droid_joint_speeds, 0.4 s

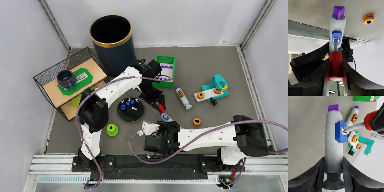R joints 84 90 56 -48 53 5, 155 -72 117, 79 1 -61, 59 -24 77, 32. L joints -42 112 100 -75 27 -82, 217 -22 164, -28 -37 -89, 65 -75 11, 22. Camera -157 31 965, 48 3 -87, 1 -100 -3

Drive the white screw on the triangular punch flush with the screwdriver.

[0.00, 0.00, 0.00, 0.01, 0.02, 0.00, 1.00, 0.01, 0.01, 0.00, 0.01, 0.00, 0.01, 1.00]
